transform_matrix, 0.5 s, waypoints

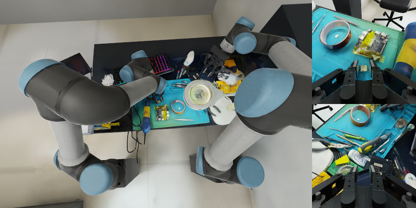R 524 -253 116, -32 38 -87, 76 64 0, 26. L 400 37 24, -62 -34 -71, -48 88 -1, 24. Camera 75 56 898, 32 0 -95, -5 -100 -2
right matrix: -0.557 0.764 -0.325 0.524 0.664 0.645 0.379 -0.253 0.499 -0.005 -0.867 0.116; gripper: 0.026
left matrix: -0.625 -0.478 -0.617 0.400 -0.336 0.878 -0.341 0.037 0.705 -0.006 -0.710 0.024; gripper: 0.024

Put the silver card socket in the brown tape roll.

left matrix: -0.628 -0.471 -0.620 0.399 -0.331 0.882 -0.336 0.036 0.705 -0.006 -0.710 0.026; gripper: 0.000
